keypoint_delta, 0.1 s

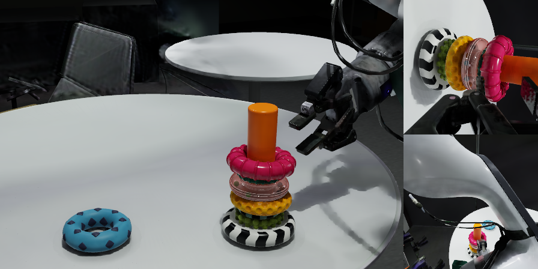R 144 321 826, -74 40 -55, -31 -92 -24, 39. Camera 456, 0 36 93, 100 0 0

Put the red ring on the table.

R484511495503501500503511501
